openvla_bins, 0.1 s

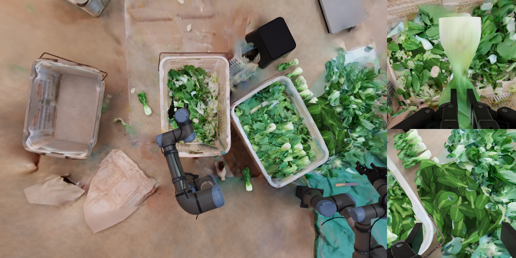R 1043 207 1652, 1 -56 83, 99 11 7, 88. L -50 -111 1802, 5 -12 99, 14 -98 -13, 13. Camera 2193, 5 8 -100

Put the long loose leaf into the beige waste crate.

128 128 128 128 128 128 255 135 119 147 131 127 113 0
